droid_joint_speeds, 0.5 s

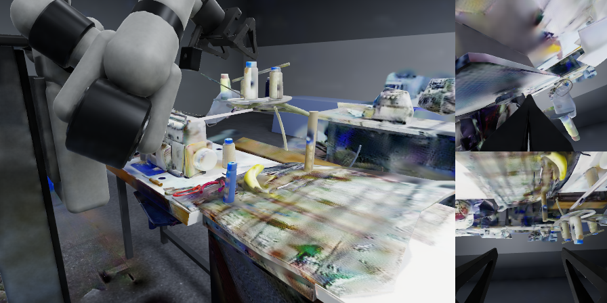R joints 38 70 117 -141 21 -68 -85, 275 -252 416, 78 2 -62, 0 100 4, 89. L joints -75 72 -118 -78 -122 25 -1, 387 430 124, 75 -13 -64, 49 76 42, 0. Camera -171 -732 388, 63 73 -28, 76 -65 0

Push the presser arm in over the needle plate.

[0.00, 0.00, 0.00, 0.00, 0.00, 0.00, 0.00, 0.01, 0.00, 0.06, -0.05, -0.12, -0.01, 0.10, -0.04, 1.00]
